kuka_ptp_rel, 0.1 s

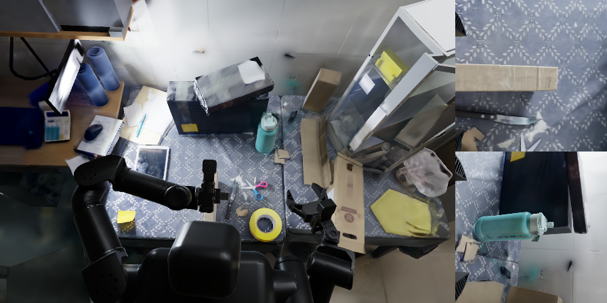R joints 24 -9 -47 -162 -27 63 38, 365 -317 261, 91 30 -28, 31 -95 -1, 94. L joints -99 33 -102 -137 156 -15 86, 341 17 180, 35 -1 -94, -2 -100 0, 94. Camera -17 -41 1227, 47 0 -88, 3 -100 2

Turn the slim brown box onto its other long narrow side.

L: PTP_REL {A1 0.59, A2 -0.06, A3 -1.17, A4 0.70, A5 -1.28, A6 0.13, A7 -0.73}
